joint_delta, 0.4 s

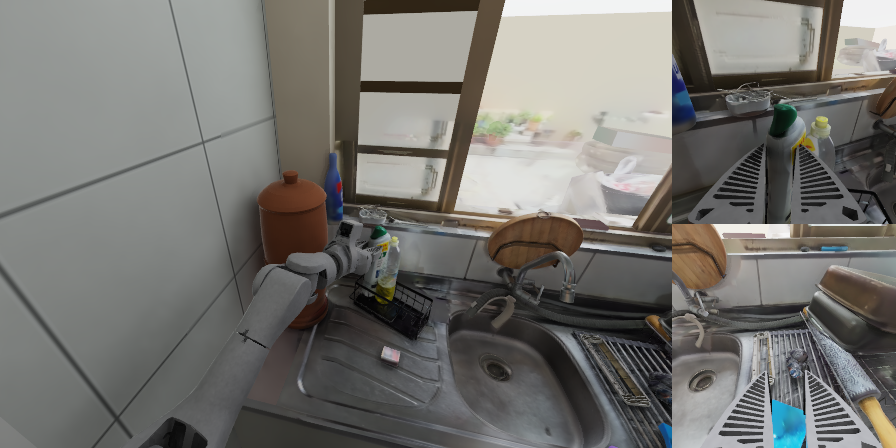R joints -108 -26 57 -109 48 -27 18, 314 -708 149, 79 -28 -55, -33 -94 0, 43. L joints 32 5 25 -102 -10 45 -7, 718 -88 244, 78 -52 -34, -55 -83 0, 36. Base. Camera 57 25 700, 87 -1 -50, 0 -100 0

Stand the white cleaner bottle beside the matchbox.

R499500501499502499500501 L487496493468498559500490 B500500500
